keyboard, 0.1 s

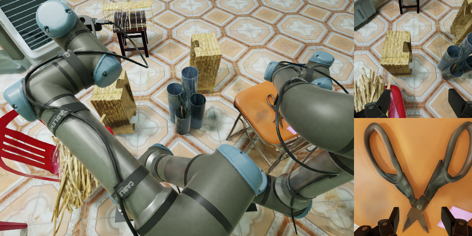R 526 797 560, -4 99 -10, 92 0 -40, 67. L -270 491 549, -5 86 51, 100 1 8, 88. Camera 1292, 0 83 55, 100 0 0

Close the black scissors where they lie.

R> f4 x1
